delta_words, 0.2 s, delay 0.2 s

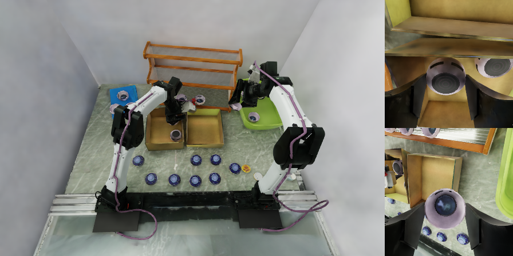R 228 645 547, -44 76 48, 89 45 10, 64. L -86 794 555, 29 96 6, 8 4 -100, 64. Camera 854, 2 85 53, 100 -2 0

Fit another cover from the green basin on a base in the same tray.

R close 14 L right 10 down 30 away 4 tipnear 1 tipright 2 close 15
